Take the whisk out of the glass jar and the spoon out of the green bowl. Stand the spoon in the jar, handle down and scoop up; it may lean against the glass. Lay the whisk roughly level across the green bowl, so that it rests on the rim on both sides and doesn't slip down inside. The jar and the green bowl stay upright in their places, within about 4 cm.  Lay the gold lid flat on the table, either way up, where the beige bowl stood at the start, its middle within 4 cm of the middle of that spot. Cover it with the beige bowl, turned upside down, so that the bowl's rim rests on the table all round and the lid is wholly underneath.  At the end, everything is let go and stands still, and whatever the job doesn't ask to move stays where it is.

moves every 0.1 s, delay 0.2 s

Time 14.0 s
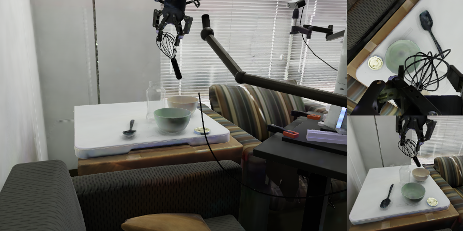C516 R492517527484598508411482542067e611413493

R498565494522491488490
R500564494522491487490
R499562494522492487490
R497549496518493490490
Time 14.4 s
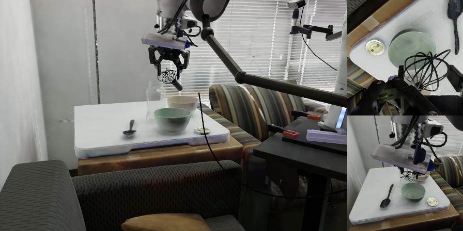C516 R494545522500593537403490524067e595421495

R496538497514495493490
R498515502507498497490
R498503502
R499496503
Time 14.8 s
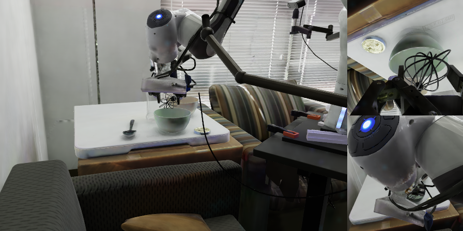C516 R494565520507581558401499514067e579432492

hold
R501502499
hold
hold
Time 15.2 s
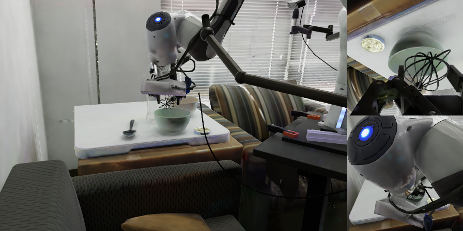C516 R494565521507580559401499514067e578433491

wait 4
R500511499500499499490
R500522499
R498523499
R497515501
